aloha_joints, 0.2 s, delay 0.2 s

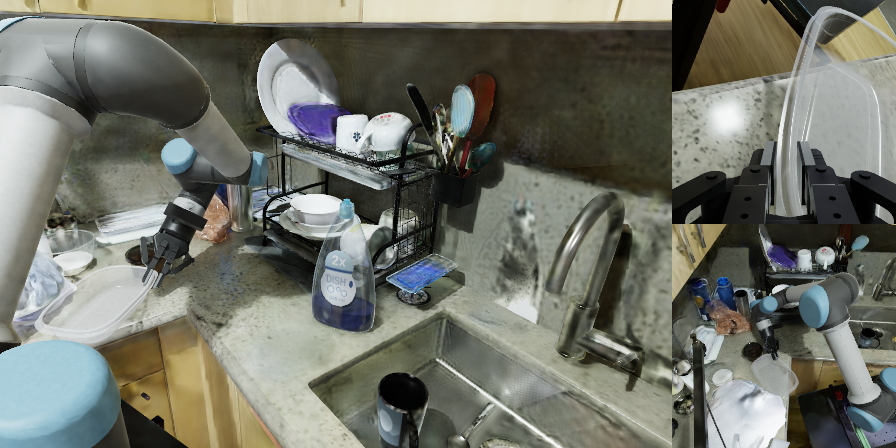R joints -139 -47 82 -76 -79 148, 254 459 43, -69 -33 -64, -71 49 51, 13. Camera -8 -398 552, 63 66 -41, 73 -68 3
[-2.432, -0.826, 1.437, -1.326, -1.372, 2.588, 0.15]

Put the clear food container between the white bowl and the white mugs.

[-2.434, -0.853, 1.440, -1.307, -1.369, 2.582, 0.00]
